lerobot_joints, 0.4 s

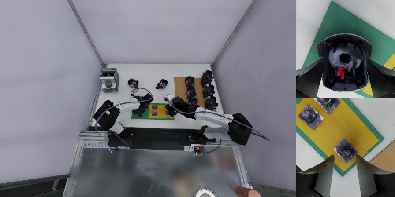R joints 53 70 36 -15 4 6, 189 -69 83, 45 49 -75, 72 -69 -1, 41. L joints -44 85 44 -41 -28 -72, 211 177 35, 42 27 -87, 51 -86 -2, 75. Camera -182 57 966, 47 5 -88, 4 -100 -3
{"right_j1.pos": 53.0, "right_j2.pos": 69.8, "right_j3.pos": 36.2, "right_j4.pos": -14.8, "right_j5.pos": 3.9, "right_j6.pos": 5.6, "right_grip.pos": 47, "left_j1.pos": -44.0, "left_j2.pos": 84.7, "left_j3.pos": 43.7, "left_j4.pos": -40.6, "left_j5.pos": -28.5, "left_j6.pos": -71.9, "left_grip.pos": 86}

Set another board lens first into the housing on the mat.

{"right_j1.pos": 52.8, "right_j2.pos": 80.3, "right_j3.pos": 38.7, "right_j4.pos": -14.5, "right_j5.pos": 3.6, "right_j6.pos": 5.4, "right_grip.pos": 41, "left_j1.pos": -44.2, "left_j2.pos": 84.5, "left_j3.pos": 43.6, "left_j4.pos": -40.7, "left_j5.pos": -28.5, "left_j6.pos": -72.1, "left_grip.pos": 100}
